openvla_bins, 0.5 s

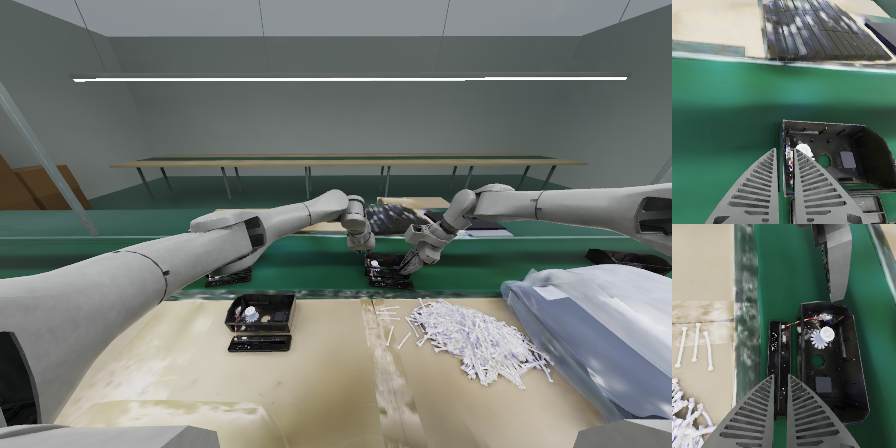R 263 179 755, -35 69 63, 10 -64 76, 13. L 125 122 841, 23 47 85, 97 -9 -21, 19. Base. Camera 595, 0 -89 -46

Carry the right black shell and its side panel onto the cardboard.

128 130 129 130 130 128 37 128 128 128 128 129 128 50 128 128 128
